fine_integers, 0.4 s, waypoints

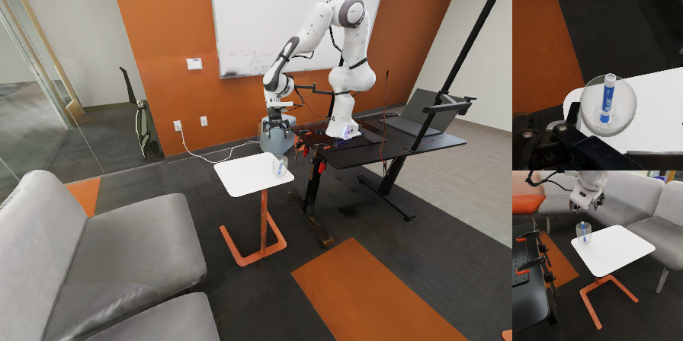R 454 66 220, 10 67 -74, 99 -14 1, 88. Camera 884 961 691, -26 -78 -57, -95 32 0
45377,6629,21998,-19250,-16860,-7587,8811

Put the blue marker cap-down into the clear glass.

44564,6393,22336,-19545,-17032,-7137,8816
